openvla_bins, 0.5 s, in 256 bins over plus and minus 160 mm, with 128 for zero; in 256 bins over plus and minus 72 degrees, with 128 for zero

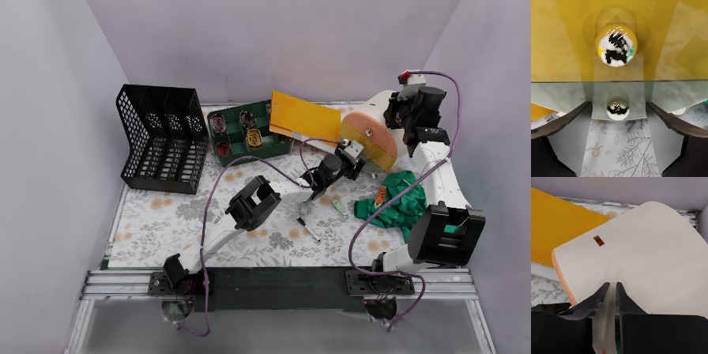R 379 -200 905, -8 -58 81, 99 -11 2, 7. L 333 -67 1066, 77 -52 37, 64 65 -41, 56. Camera 955, -2 -52 -86

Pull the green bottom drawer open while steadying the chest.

128 128 128 128 128 128 19 125 129 124 128 129 127 38
